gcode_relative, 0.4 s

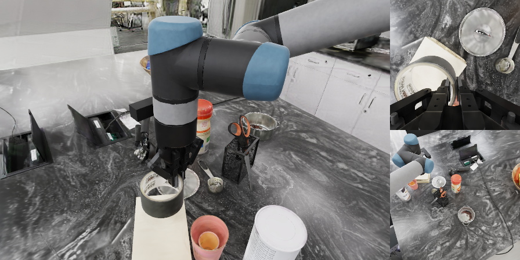R 597 309 142, -1 0 -100, -23 -97 0, 9. Camera 390 577 504, 43 -69 -58, -83 -55 4

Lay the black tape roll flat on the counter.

G91 G1 X-0.6 Y-1.8 Z0.4 A0.0 B0.0 C0.0 S0.0
